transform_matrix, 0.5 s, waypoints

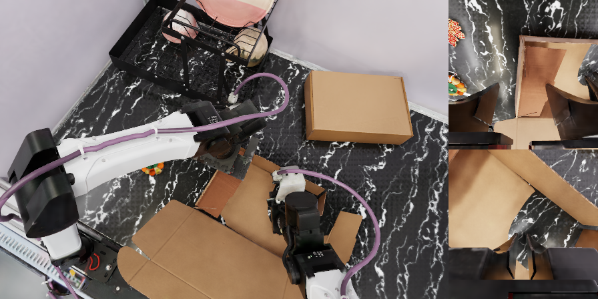R 311 -85 20, 55 39 -74, 59 -81 1, 15. L 330 87 76, 24 -2 -97, 4 -100 3, 84. Camera 146 -20 750, 31 17 -94, 45 -89 -1
right matrix: 0.593 0.590 0.549 0.311 0.445 -0.808 0.387 -0.085 0.671 0.014 -0.741 0.020; gripper: 0.015
left matrix: 0.969 0.044 0.243 0.330 0.049 -0.999 -0.016 0.087 0.242 0.027 -0.970 0.076; gripper: 0.084

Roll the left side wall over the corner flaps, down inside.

right matrix: 0.608 0.602 0.518 0.305 0.459 -0.798 0.389 -0.085 0.648 0.001 -0.762 0.016; gripper: 0.016
left matrix: 0.987 -0.030 0.156 0.312 -0.031 -1.000 0.004 0.075 0.155 -0.009 -0.988 0.090; gripper: 0.086
